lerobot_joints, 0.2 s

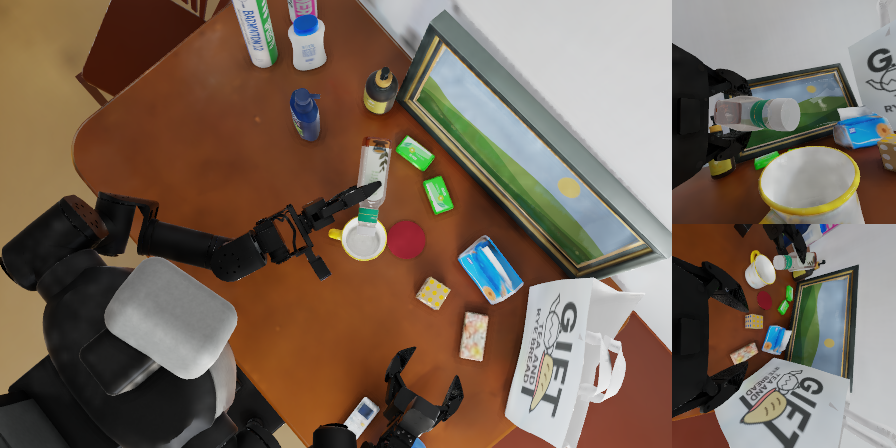R joints 20 -7 -29 -154 19 69 60, 372 -341 217, 79 20 -58, 27 -96 3, 92. L joints -7 17 -53 -97 -92 42 -6, 518 14 170, 98 -21 -1, 4 25 -97, 54. Camera 279 -149 1530, 9 11 -99, 76 -65 0
{"right_j1.pos": 19.7, "right_j2.pos": -7.0, "right_j3.pos": -28.5, "right_j4.pos": -154.1, "right_j5.pos": 18.5, "right_j6.pos": 69.4, "right_j7.pos": 60.1, "right_grip.pos": 100, "left_j1.pos": -6.7, "left_j2.pos": 17.1, "left_j3.pos": -53.3, "left_j4.pos": -96.8, "left_j5.pos": -92.1, "left_j6.pos": 42.0, "left_j7.pos": -5.7, "left_grip.pos": 58}

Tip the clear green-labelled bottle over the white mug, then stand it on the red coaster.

{"right_j1.pos": 19.7, "right_j2.pos": -7.0, "right_j3.pos": -28.5, "right_j4.pos": -154.1, "right_j5.pos": 18.5, "right_j6.pos": 69.4, "right_j7.pos": 60.1, "right_grip.pos": 100, "left_j1.pos": -6.7, "left_j2.pos": 17.2, "left_j3.pos": -53.4, "left_j4.pos": -96.9, "left_j5.pos": -91.9, "left_j6.pos": 41.9, "left_j7.pos": -5.7, "left_grip.pos": 41}
